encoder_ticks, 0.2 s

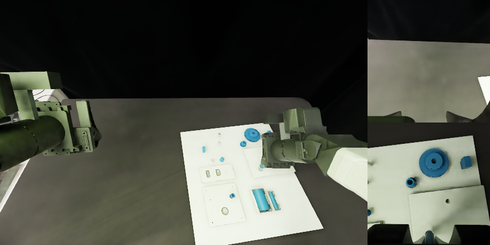R joints -3 87 54 -33 0 0, 303 -266 62, 41 -2 -91, -5 -100 0, 14. L joints -1 72 71 -42 0 0, 333 245 234, 74 -1 -67, -1 -100 0, 72. Camera 142 13 564, 56 -3 -83, -5 -100 0
2015,3036,2664,1671,2049,2049,14,2041,2863,2857,1575,2049,2048,72

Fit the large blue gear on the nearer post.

2028,2981,2677,1641,2047,2041,0,2041,2863,2857,1575,2049,2048,72
